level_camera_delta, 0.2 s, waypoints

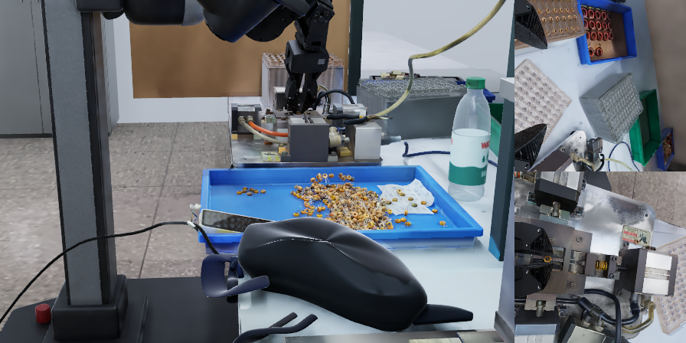R 91 311 1499, -9 90 43, 98 0 21, 8. L 45 161 1940, 76 60 -25, -32 1 -95, 92. Camera 417, 0 29 96, 100 0 0

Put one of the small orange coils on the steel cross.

R499502501500500500509
